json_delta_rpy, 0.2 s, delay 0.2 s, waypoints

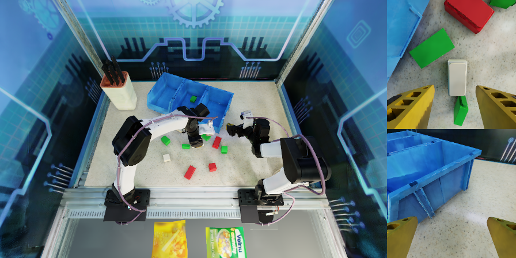R 369 -229 86, 83 38 -41, 40 -92 -4, 97. L 281 -15 58, 5 -21 -98, -98 -21 -1, 54. Camera -113 2 847, 50 0 -87, 0 -100 0

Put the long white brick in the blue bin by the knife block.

{"right": {"position": {"x": 0.1, "y": 0.0, "z": 0.2}}, "left": {"position": {"x": -4.6, "y": 3.6, "z": 0.9}, "rotation": {"roll": 0.8, "pitch": 0.9, "yaw": -0.3}}}
